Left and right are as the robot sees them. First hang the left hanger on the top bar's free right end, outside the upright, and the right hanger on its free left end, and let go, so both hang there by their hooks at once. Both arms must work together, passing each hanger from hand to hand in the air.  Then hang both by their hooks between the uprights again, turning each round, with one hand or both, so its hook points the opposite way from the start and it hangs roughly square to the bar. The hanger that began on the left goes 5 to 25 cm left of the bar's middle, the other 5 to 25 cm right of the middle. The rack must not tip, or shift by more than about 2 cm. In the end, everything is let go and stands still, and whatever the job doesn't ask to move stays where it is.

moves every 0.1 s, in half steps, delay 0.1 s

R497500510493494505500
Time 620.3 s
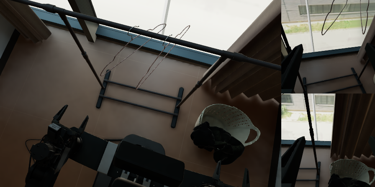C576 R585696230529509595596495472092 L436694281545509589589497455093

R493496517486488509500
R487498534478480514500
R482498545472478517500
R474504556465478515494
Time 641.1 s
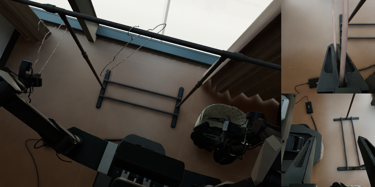C576 R566710267416548527530500595062 L368744338514576564597502476005

L484482574528506488496
L486484573524504491496
L492486571521506493496
L504482571511506496496
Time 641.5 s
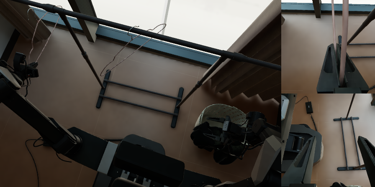C576 R566710267416548527530500595062 L365740351522561576596498474005

L511478571
L517462564
L515454554
L506462534
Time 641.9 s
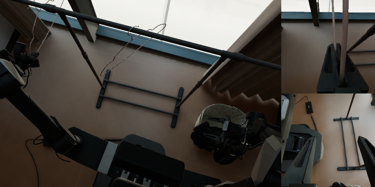C576 R566710267416548527530500595062 L367736362525559577596497472005

L502460523
L501462515
L503458514
L503462514
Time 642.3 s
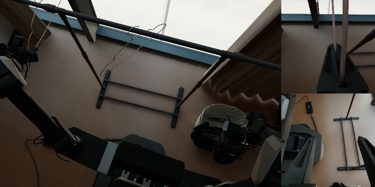C576 R566710267416548527530500595062 L368730367525559577596496472005

L502474510
L500478506
L499480504
L499478504
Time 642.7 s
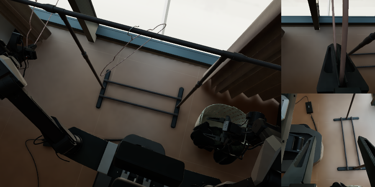C576 R566710267416548527530500595062 L369726368525559577596497471005

L499476503
L499476503
L497480503
L497486503
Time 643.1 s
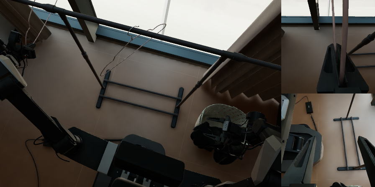C576 R566710267416548527530500595062 L369723368525559577596496472005

L497492503
L498494501
L498494501
L498494501
L498496501
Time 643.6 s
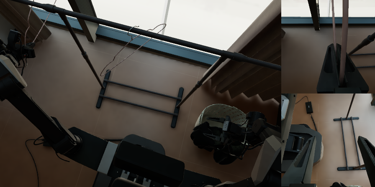C576 R566710267416548527530500595062 L369722368525559577596497471005

hold
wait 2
L499486498503498501497
L499474496
L495468481
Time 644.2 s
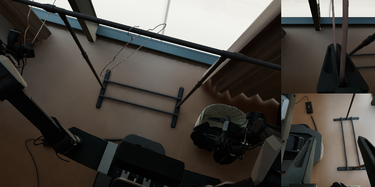C576 R566710267416548527530500595062 L369720368524558578596498472005

L490470467503498501496
L484488457
L485508452
L488524460
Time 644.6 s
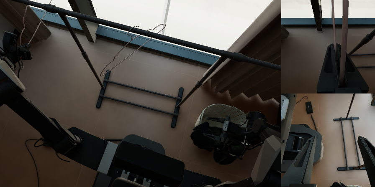C576 R566710267416548527530500595062 L367716363523557579596500473005

L491528469
L494522479
L496524484
L496522489
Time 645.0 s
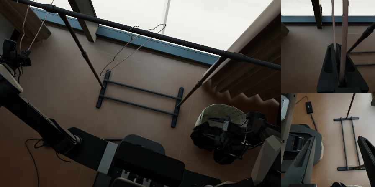C576 R566710267416548527530500595062 L366720357522557579596500473005

L496522489
L497522491
L497516492
L498516494
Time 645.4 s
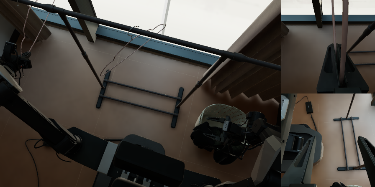C576 R566710267416548527530500595062 L365722356522557579596500473005

L499518496
L499518496
L499514496
L499508496
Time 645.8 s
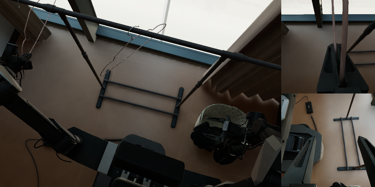C576 R566710267416548527530500595062 L365724355522557579596500473005

L499506496
L499506498
L499506498
L499506498
L499506498
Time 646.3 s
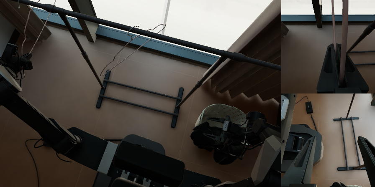C576 R566710267416548527530500595062 L365725355522557579596500473005

L499504498
L499504498
hold
L499502498500500500532
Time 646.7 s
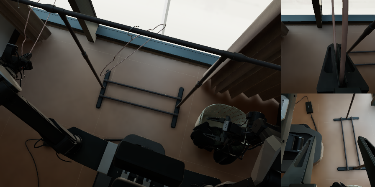C576 R566710267416548527530500595062 L365725355522557579596500473005

L499502498500500500532
L500500500500500500523
L501498502500500500505
hold
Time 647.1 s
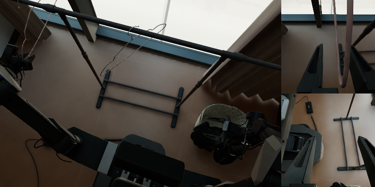C576 R566710267416548527530500595062 L365725355523557579596499473035

hold
hold
L497488486500502500527
L492478473500502500527
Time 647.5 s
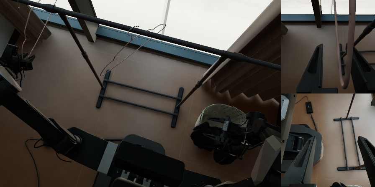C576 R566710267416548527530500595062 L365726354523557579596499472041

L482464457502498499515
L477452449
L481448443
L486448443503498501500
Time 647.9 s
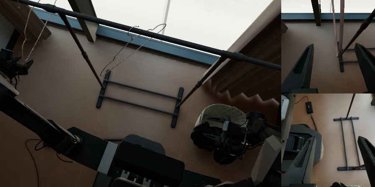C576 R566710267416548527530500595062 L362720346524558578596498472061

L502446448507500502500
L514446450511502500500
L532450452515506499500
L541454455516506498500
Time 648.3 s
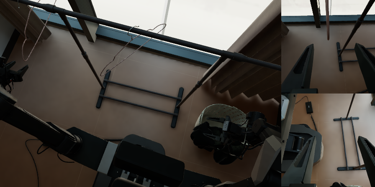C576 R566710267416548527530500595062 L364711336525553581595500470061

L553462464517510494500
L561466474518514491500
L566480489515518488500
L570492498510522488500
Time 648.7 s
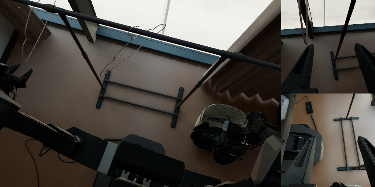C576 R566710267416548527530500595062 L374705330535542584593498463061

L574504510505524490500
L574512511501522491500
L577516508498520494500
L577518506497518497500
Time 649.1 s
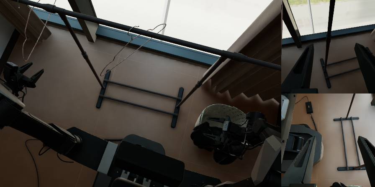C576 R566710267416548527530500595062 L387706331549537579586494450061

L577516502496516499500
L576516498494516502500
L576516494493514505500
L576514494494514506500
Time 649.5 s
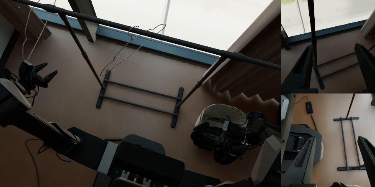C576 R566710267416548527530500595062 L402709332557540572581491441061

L579514488494514506500
L578512487495514508500
L577512485495514508500
L577510485497514510500
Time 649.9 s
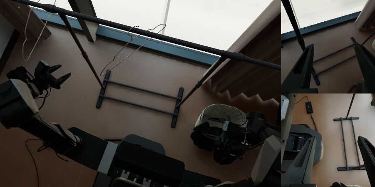C576 R566710267416548527530500595062 L416713330560546565576491436061

L577508483497514510500
L578506480497514510500
L576506481498514511500
L572504482500512511500
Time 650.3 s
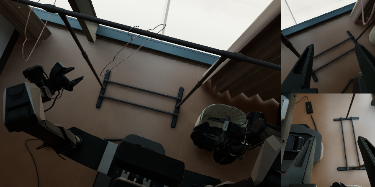C576 R566710267416548527530500595062 L430715327561553559572494430061

L549500489500510506500
L542500491501508504500
L537504495501506504500
L542504493503508503500
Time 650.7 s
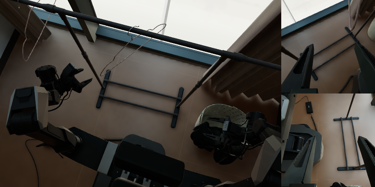C576 R566710267416548527530500595062 L439716326562556555568497427061

L534504494501506504500
L521502494
L518500496
L516500498503502501500
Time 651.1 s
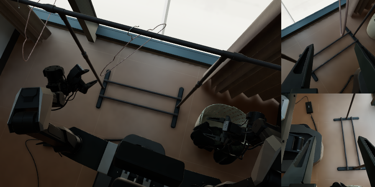C576 R566710267416548527530500595062 L444717325562557554566499425061

L518500498
L518502498
L518502498501504502500
L516502498
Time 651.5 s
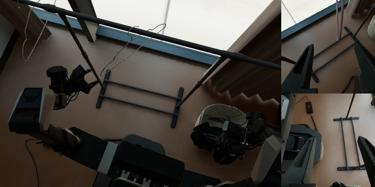C576 R566710267416548527530500595062 L447717325562557554566500425061

L510502498
L504502499
hold
hold
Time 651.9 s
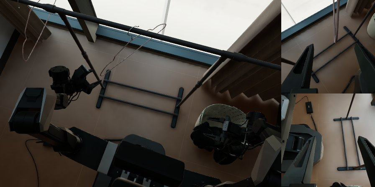C576 R566710267416548527530500595062 L449717325562557554565501424061

L513510508500500500489
L525520516500500500489
L535532521498502501485
L536536523496502501491
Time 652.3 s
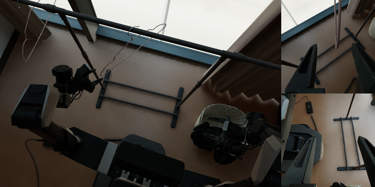C576 R566710267416548527530500595062 L451719327562556555565502424049

L528530518497502499495
L523522515497500499493
L518520515498500501493
L519516512
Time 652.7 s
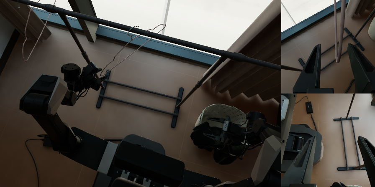C576 R566710267416548527530500595062 L456724331562557554565500424039

L515514512
L512510509
L510508509
L512508509
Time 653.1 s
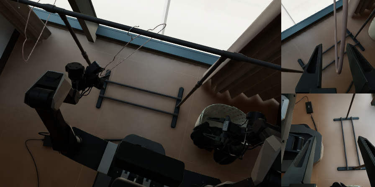C576 R566710267416548527530500595062 L458726332562557553565500424037

L512510509
L512510509
L506506506500500500464
L503500503500500500464
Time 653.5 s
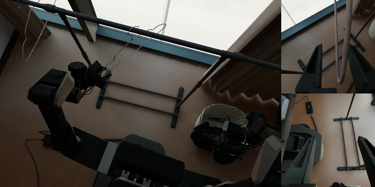C576 R566710267416548527530500595062 L460728334562558553565500424029

L503498501502500499478
hold
hold
hold
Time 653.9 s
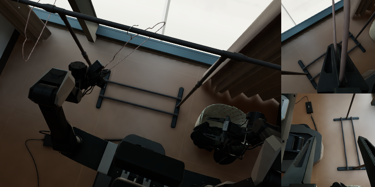C576 R566710267416548527530500595062 L461728334562557554565501424005

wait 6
L498492501
L498484501
L494470496
L492458496
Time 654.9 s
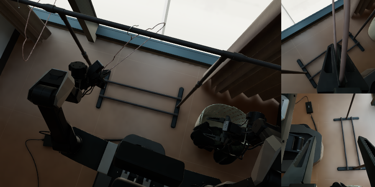C576 R566710267416548527530500595062 L461727333562558552565500424005

L484452491
L476450487
L465458479
L459464474
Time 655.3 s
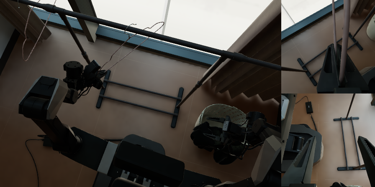C576 R566710267416548527530500595062 L458720330562558552564500424005

L456488467
L457508463500500500496
L480522463498510501497
L500524466498516501497
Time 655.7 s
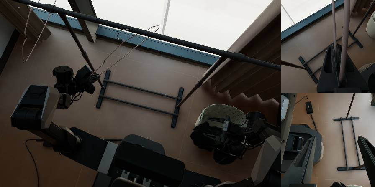C576 R566710267416548527530500595062 L451719325563557552564501423005

L530520466498526501497
L547520464496534501497
R513506502 L558516462496540499497
R529510502501500504500 L557514464496540499497
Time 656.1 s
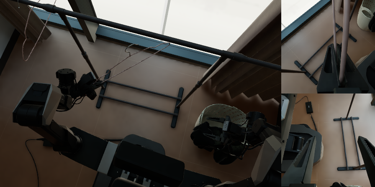C576 R566710267416548526530499595062 L457723317571558539547501412005

R546518505498500507500 L557514464496540501497
R555522506498502511500 L559514464496540501497
R557526509499502515500 L559514464497540499497
R553530511500502517500 L559514464497540499497
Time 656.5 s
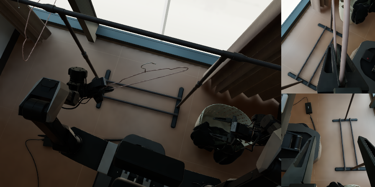C576 R574713267414544526528498596062 L468725310579559517521500402005

R538530512500500517500 L558516462497540499497
R522528509499500515500 L557514462497538499497
R511518507497500510500 L536510476497524499497
R503508503 L529508481497520499497
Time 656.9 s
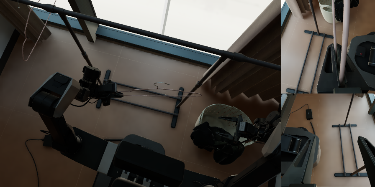C576 R581717269410535526528499596062 L479728303581559496496500400005

L529506481497520499497
L530506478497522499497
L525506482500518500497
L516504490500510500497
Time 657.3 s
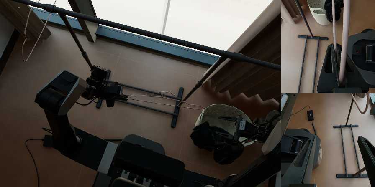C576 R581718269410535526528501596062 L484729299580559486483499401005

L512504491497508499497
L512504491497508499497
L514504491499510498497
L513502489500510500497
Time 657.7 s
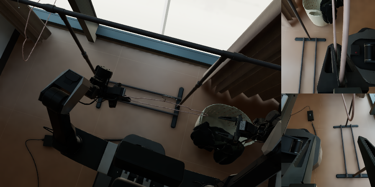C576 R581718269410535526528501596062 L486730298579559481477499403005

L513502489498510501496
L512502491500508500497
L508502497
hold
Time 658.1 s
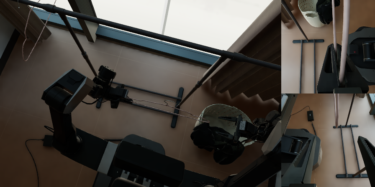C576 R581718269410535526528500596062 L489730296577559477472499404005

hold
hold
R489508506501500502492
R477514513501498502492
R461524516500498500487
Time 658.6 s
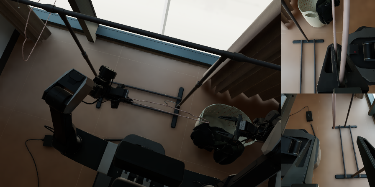C576 R580718270410534527528499596057 L489730296577559477472499404005

R451528518498498501491
R449526512501496502489
R455518510500496500493
R466512506
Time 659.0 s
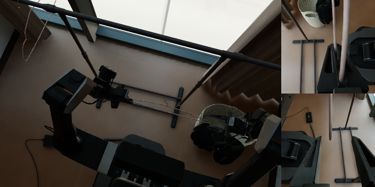C576 R572723274409533526528500596043 L489730296577559476472499404005

R472508504502498499494
R475508503502500499495
R477508502
R482504502
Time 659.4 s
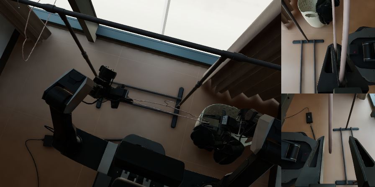C576 R567725275409534526527500596036 L489730296577559476471499404005

R487502500
R487504500
R485506501
R484506502
